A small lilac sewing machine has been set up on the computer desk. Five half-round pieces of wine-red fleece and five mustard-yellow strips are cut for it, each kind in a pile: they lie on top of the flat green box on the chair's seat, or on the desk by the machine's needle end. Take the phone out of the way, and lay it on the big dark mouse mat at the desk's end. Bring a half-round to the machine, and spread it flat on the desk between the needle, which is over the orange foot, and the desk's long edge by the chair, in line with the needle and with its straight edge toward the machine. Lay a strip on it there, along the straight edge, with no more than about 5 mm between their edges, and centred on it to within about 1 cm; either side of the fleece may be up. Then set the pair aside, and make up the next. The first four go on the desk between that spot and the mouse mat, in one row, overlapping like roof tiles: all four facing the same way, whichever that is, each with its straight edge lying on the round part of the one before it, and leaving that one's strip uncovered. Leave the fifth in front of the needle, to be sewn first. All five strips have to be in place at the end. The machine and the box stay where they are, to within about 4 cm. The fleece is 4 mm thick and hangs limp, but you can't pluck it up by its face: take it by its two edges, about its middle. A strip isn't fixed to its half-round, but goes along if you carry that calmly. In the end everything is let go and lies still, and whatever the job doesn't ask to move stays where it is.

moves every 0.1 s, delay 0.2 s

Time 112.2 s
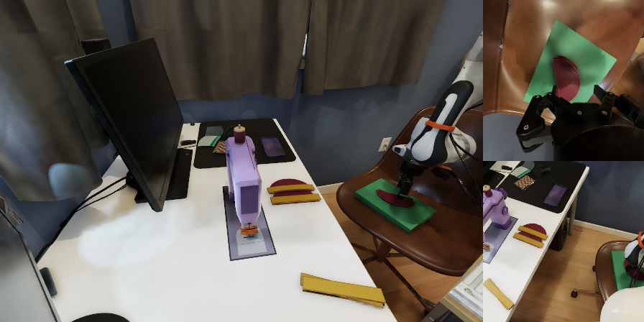C533 R667664421499600498446498416089e669495389

R506521509
R506521508
R506521508
R506522508
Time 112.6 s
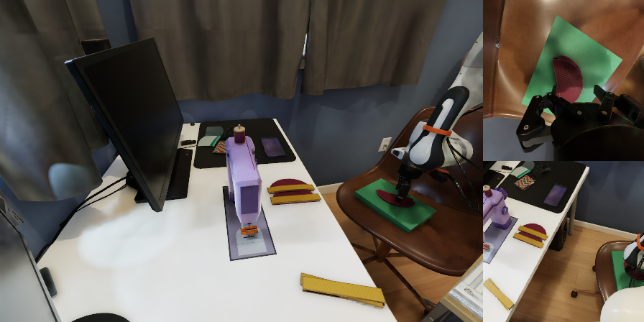C533 R667667422499600498446498416089e669498390

R506519507
R506516507
R506513507
R506512507
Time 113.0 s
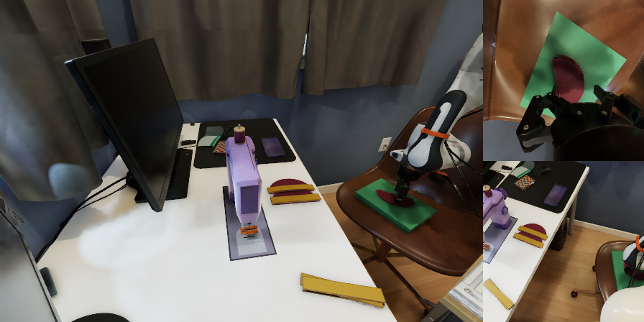C533 R667669422499600498446498416089e669501391

R506511507
R505510505
R503508503
R501505502
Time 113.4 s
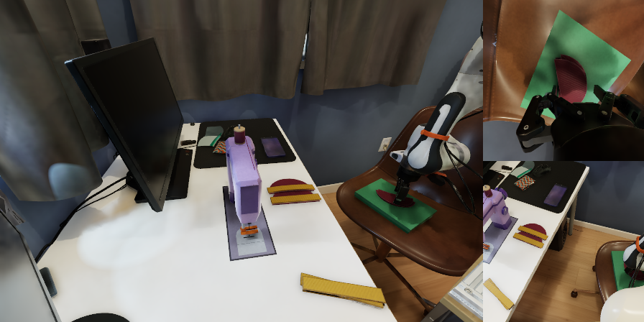C533 R668671423500600499447499416089e669503391

R499501502
R499499501
R499497500
R499497499
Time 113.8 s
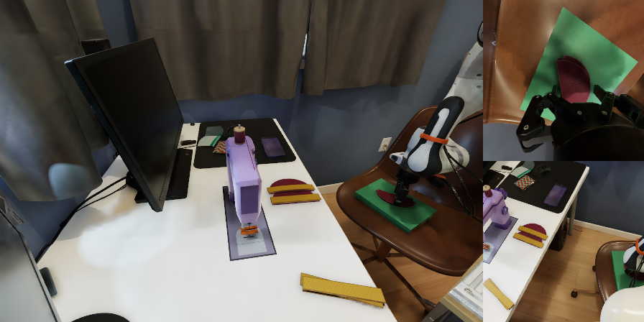C533 R668673424500600500447500415089e669505392

R499497499
R500497499
R500497499
R501497499
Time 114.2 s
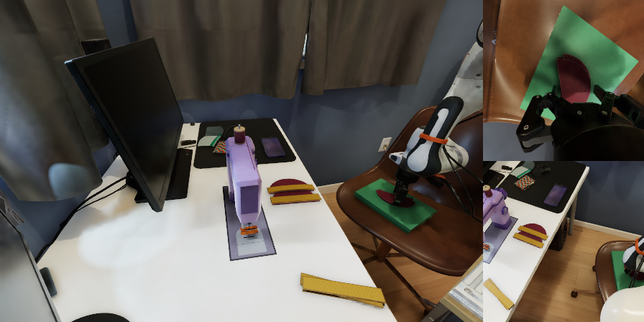C533 R668673424500600500447500415089e669505392

R501497499
R500497499
R500497499
R499498498
R499498497
R499499497
R499499497
R499499498
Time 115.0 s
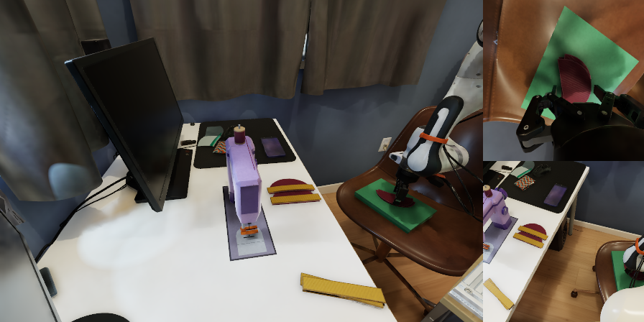C533 R668672424500600500447500415089e669504392

hold
hold
hold
hold
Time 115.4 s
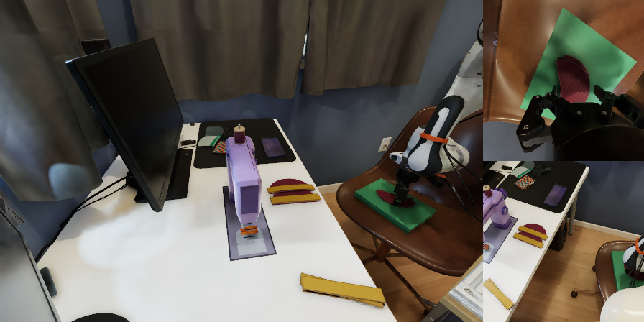C533 R668672424500600500447500415089e669504392

hold
R500501500500497500500
R499501500500493500500
R499501499500489500500
R499501499500486500500
R501501499500488500500
R502501500500491500500
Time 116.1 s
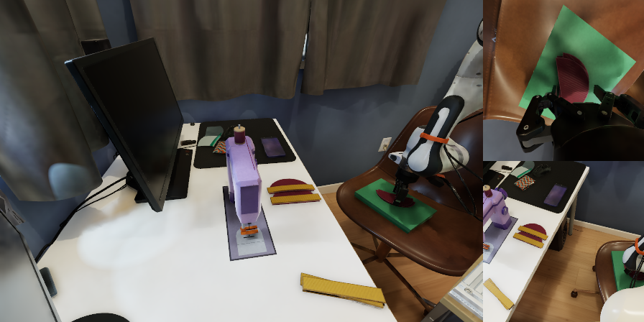C533 R667672423500600500451500413089e668504392

R503501500500493500500
R503501500500495500500
R503501500500495500500
R503501500500496500500
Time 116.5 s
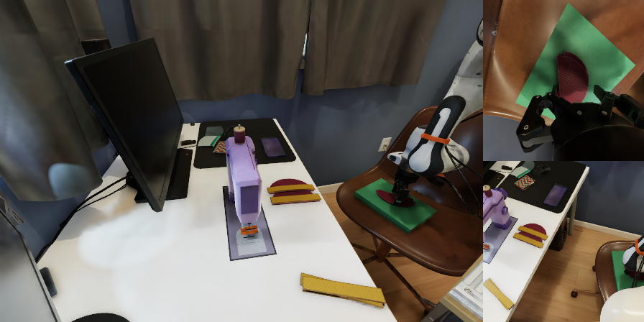C533 R667672423500600500455500411089e668504392

R503501500500496500500
R502501501
hold
hold
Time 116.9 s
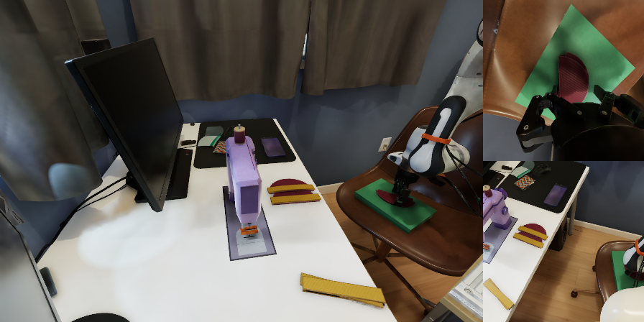C533 R667672423500600499458500409089e668504392

hold
R500501502
R500501503
R499501503
R499501503
R498502503
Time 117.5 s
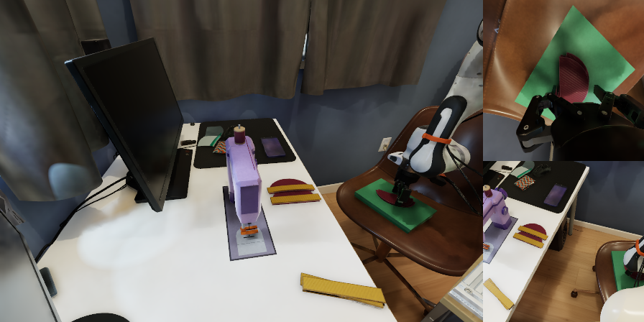C533 R668672423500600500459500409089e669504392

R498502502
R498502501
R498502501
R498502500
R498502500
R499502500
R500502500
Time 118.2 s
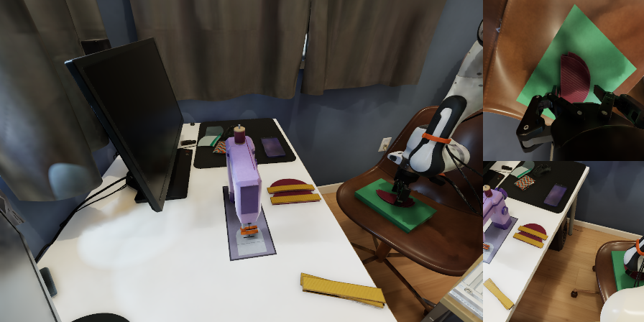C533 R667672424500600500459500409089e669504392

hold
hold
hold
hold
hold
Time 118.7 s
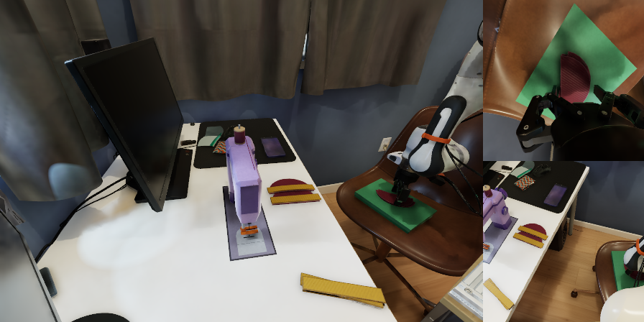C533 R668672424500600499459499409089e669504392

hold
hold
R500500500501500500472
R500500500500500500472
R500500500500500500475
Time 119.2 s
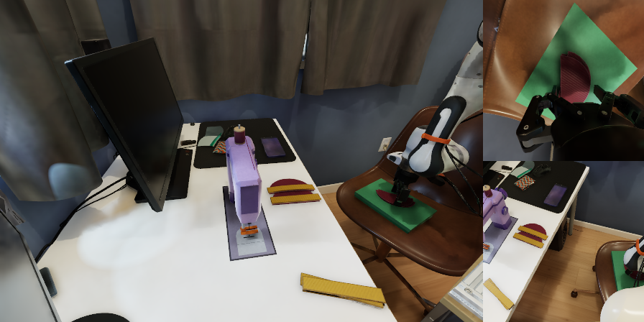C533 R667673424500600499459499409080e669505392

R500500500501500500486
R500500499500500500491
R500500499500500500492
R500500499500500500492
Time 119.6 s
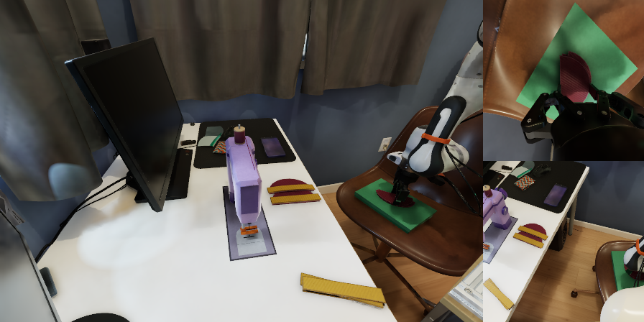C533 R667672424500600500459500409069e669504392

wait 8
R500489499
R500479499
R498461497
R497444497500499500490
R487428491500494500490
R477419483500490500490
R481435481499492499490
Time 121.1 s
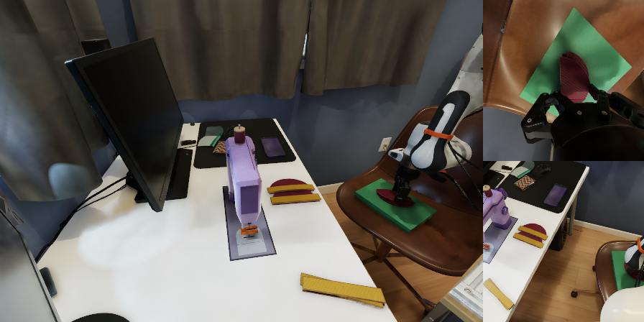C533 R666664425499600501460501408069e668497390

R472441472498488499490
R463445466498485498490
R453445461498481498490
R448443459498480498490
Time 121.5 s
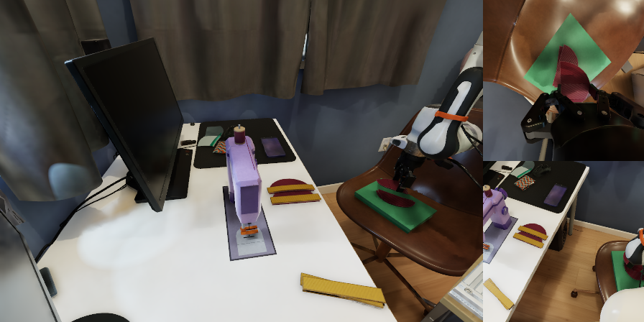C533 R658649420498600501472501404069e664482383

R448440459499479498490
R450439459499479498490
R452439459500479497490
R453439460500479497490
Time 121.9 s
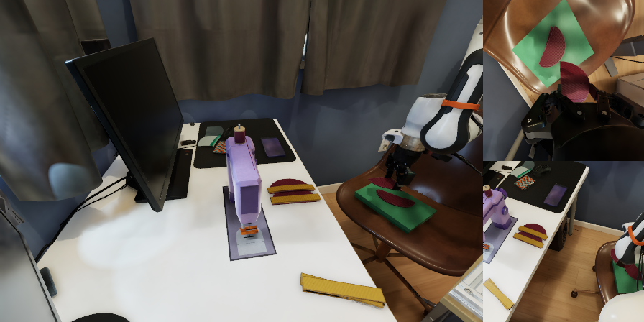C533 R640636409498600500493500400069e656469375

R453440460501479497490
R453440461501478498490
R457443463501478498490
R462446466501479497490
